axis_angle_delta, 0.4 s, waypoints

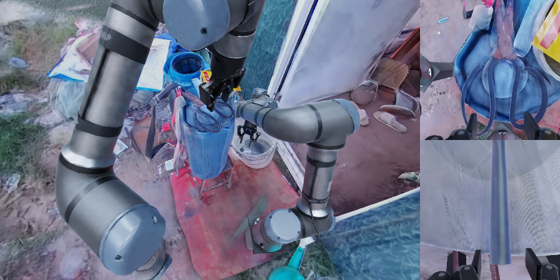R 489 -271 505, -51 19 -84, -56 -82 15, 53. L 273 -58 1086, 2 12 -99, 64 -76 -8, 55. Camera -106 -9 1487, 54 -4 -84, -6 -100 2

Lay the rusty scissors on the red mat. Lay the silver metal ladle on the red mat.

right position: 0.2 0.3 -0.5; rotation: 0.05 0.99 -0.16 0.9; gripper: 5.2
left position: -0.2 -0.7 -0.1; rotation: 0.39 0.51 0.76 0.5; gripper: 5.6
